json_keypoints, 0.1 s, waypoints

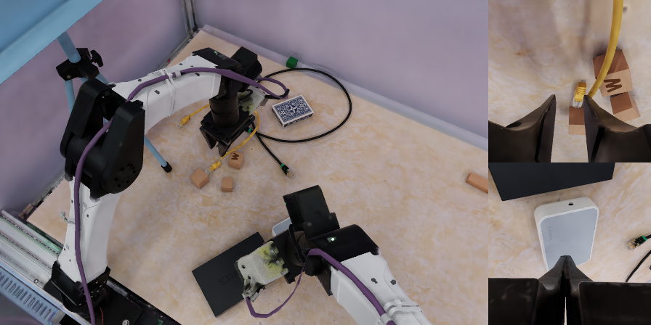R 296 9 68, 12 33 -94, 47 81 34, 0. L 410 266 47, 9 0 -100, -20 -98 -2, 28. Camera 65 -2 762, 41 24 -88, 50 -86 0
{"right": {"points": [281.2, -30.6, 180.5, 290.8, 0.6, 64.6, 300.3, 16.8, 71.5]}, "left": {"points": [399.6, 266.0, 166.1, 405.3, 242.9, 46.1, 414.9, 290.0, 47.1]}}

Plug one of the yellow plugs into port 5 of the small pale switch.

{"right": {"points": [281.6, -30.5, 180.2, 290.7, 0.5, 64.2, 300.2, 16.7, 71.0]}, "left": {"points": [387.8, 263.5, 172.4, 380.4, 241.1, 52.4, 391.4, 287.4, 52.5]}}
